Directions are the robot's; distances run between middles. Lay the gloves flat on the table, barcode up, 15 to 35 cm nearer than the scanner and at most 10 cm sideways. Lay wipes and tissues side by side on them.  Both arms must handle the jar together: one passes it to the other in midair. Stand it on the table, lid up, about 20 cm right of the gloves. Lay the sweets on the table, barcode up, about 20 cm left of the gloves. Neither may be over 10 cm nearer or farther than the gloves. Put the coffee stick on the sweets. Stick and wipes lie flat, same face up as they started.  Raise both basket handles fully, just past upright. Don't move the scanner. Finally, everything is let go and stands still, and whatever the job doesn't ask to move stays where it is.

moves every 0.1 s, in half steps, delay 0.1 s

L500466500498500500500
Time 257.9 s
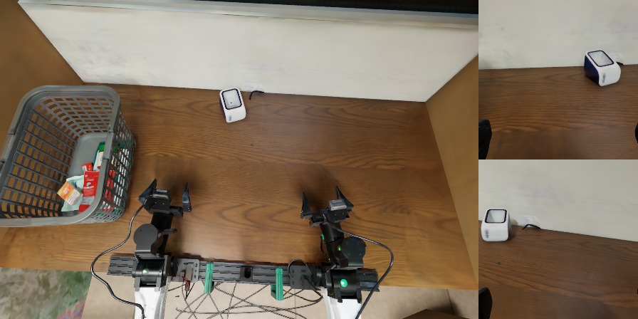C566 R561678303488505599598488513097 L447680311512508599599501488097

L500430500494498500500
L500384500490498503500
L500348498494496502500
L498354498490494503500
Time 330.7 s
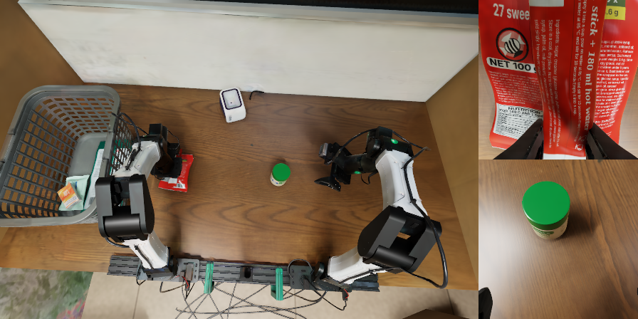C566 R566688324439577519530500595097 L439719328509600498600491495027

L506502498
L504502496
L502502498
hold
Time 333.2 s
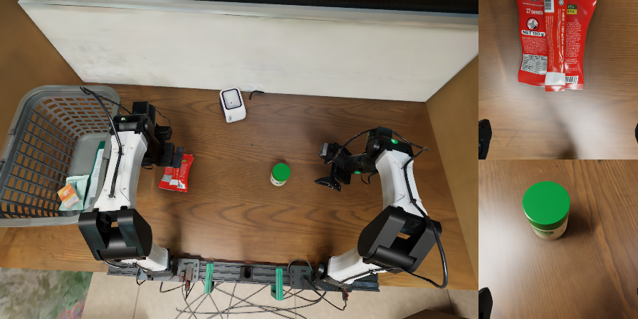C566 R566688324439577519530500595097 L439682327507600505600493495097

L443344510537498516500
L434354506541498517500
L424374499541498519500
L417382493541500521500
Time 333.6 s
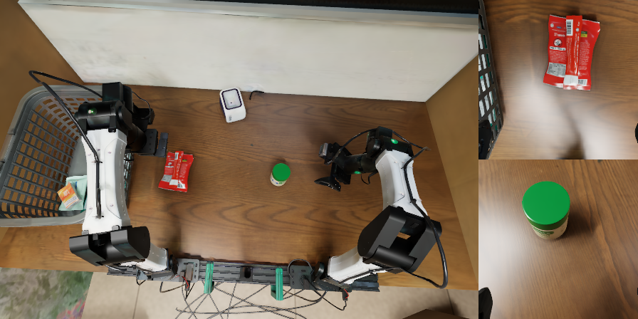C566 R566688324439577519530500595097 L432660329502598521600498497097

L413400486535502520500
L413416484529502520500
L427436483521504517500
L429448485519506515500
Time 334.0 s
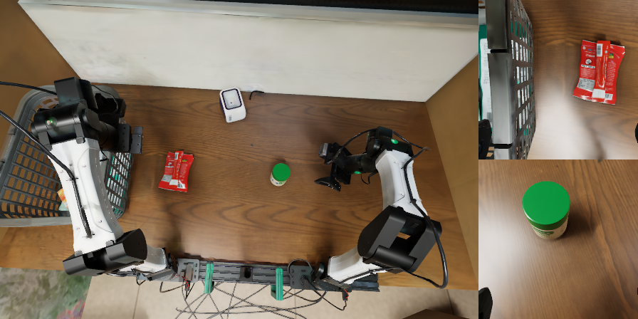C566 R566688324439577519530500595097 L418648328494593535600506501097

L425454485517506511500
L423458487517506511500
L421468491515508509500
L420486495511508507500
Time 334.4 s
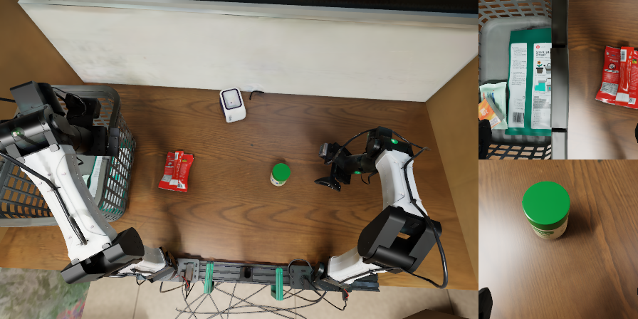C566 R566688324439577519530500595097 L406643325489590541599510504097

L412494496510508505500
L440490502510508505500
L442494502515508509500
L436500500521508511500
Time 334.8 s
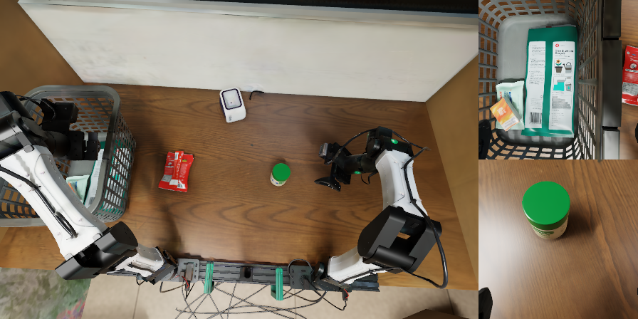C566 R566688324439577519530500595097 L393644324489589543599511504097

L435512490517506509500
L447528481510506503500
L453530485510508503500
L465524484508506503500
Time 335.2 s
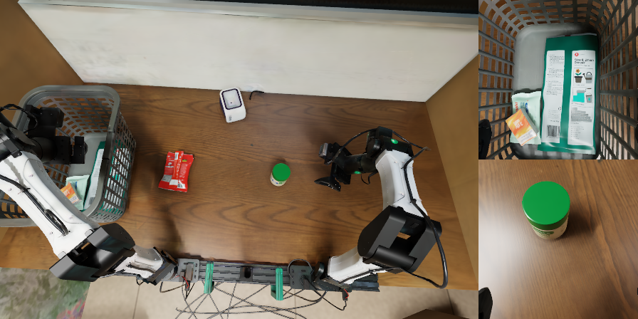C566 R566688324439577519530500595097 L382650324487586549599512505097

L475534486504506500500
L479546489500506498500
L481546487498504496500
L485556489496504496500
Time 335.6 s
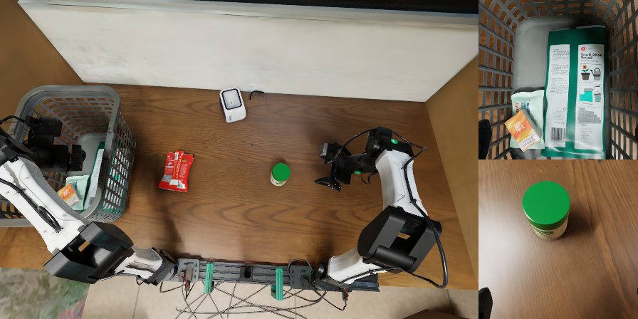C566 R566688324439577519530500595097 L377658323489587549599510504097

L487570493496504494500
L491584493493504492500
L493558492496502494500
L496560494496502494500
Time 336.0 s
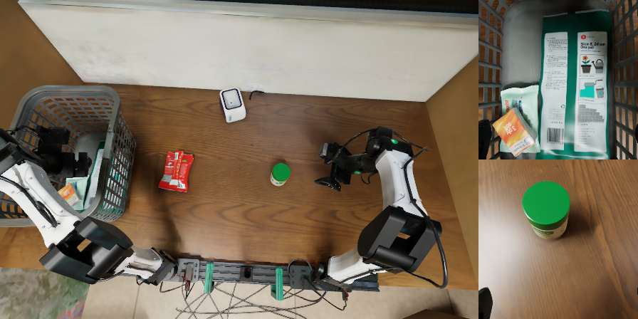C566 R566688324439577519530500595097 L376670322493589546600507503097

L494570494496502494500
L497584492493502492500
L497572492493502492500
L498562494496500494500
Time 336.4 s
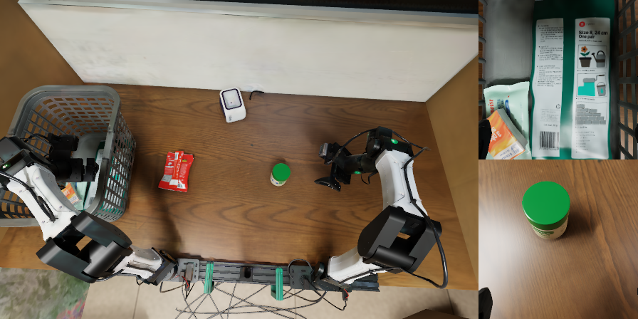C566 R566688324439577519530500595097 L376681322496590543600503502097

L496552496496500496500
L498550494496500496500
L498546494496500496500
L498538494
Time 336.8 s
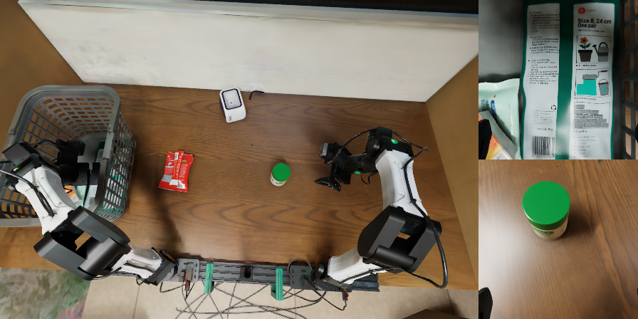C566 R566688324439577519530500595097 L377689321498591541600501502097

L496530494498500496500
L496528494
L496528496
L496526496498500498500
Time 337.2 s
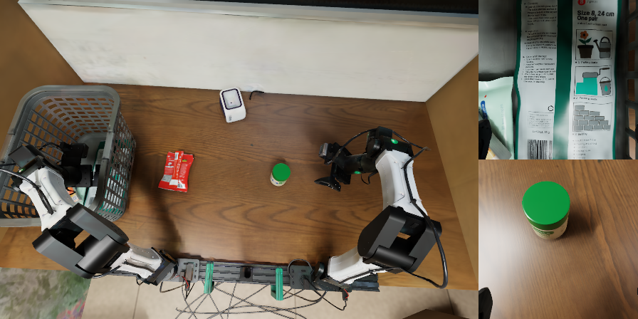C566 R566688324439577519530500595097 L377693321499592540600500502097

L496526496
L496522496
L498516494
L496512494
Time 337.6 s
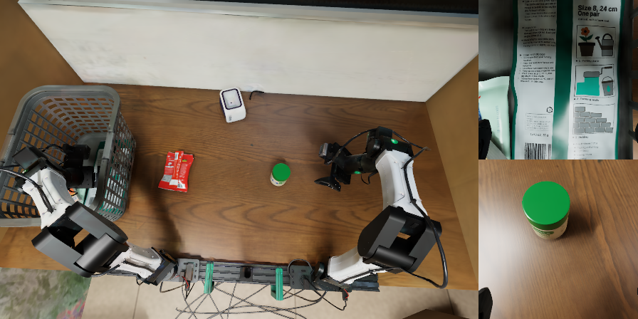C566 R566688324439577519530500595097 L377696321500592539600499502097

L496508496
L496508496
L496508496
L496508496
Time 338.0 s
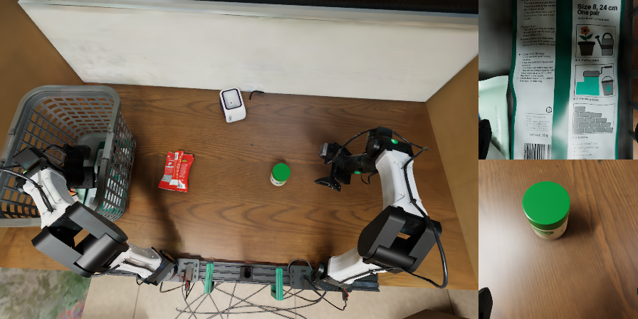C566 R566688324439577519530500595097 L377696321500592539600499502097

L496506496
L496502496
hold
hold
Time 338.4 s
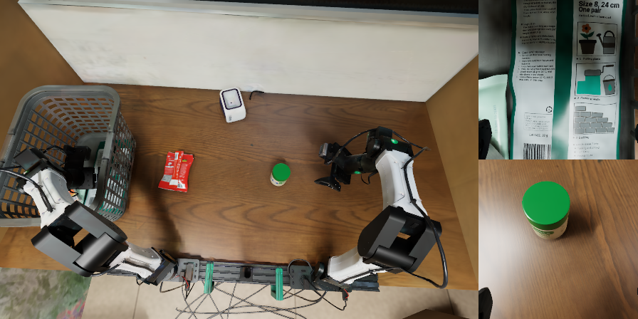C566 R566688324439577519530500595097 L377697321500592539600499503097

hold
hold
L501528512500504494500
L501556522499506490500
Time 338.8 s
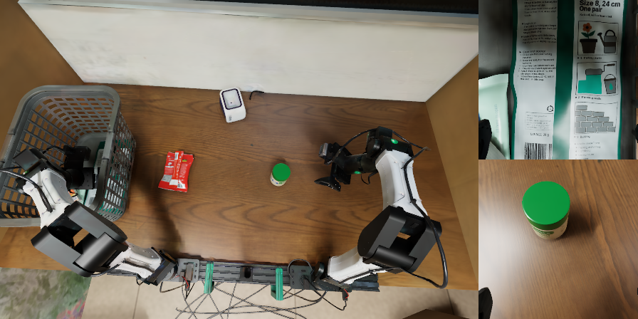C566 R566688324439577519530500595097 L376697321500592539600499502097

L504564524499506488500
L512562523499506488500
L512552525501506490500
L512548525503506492500
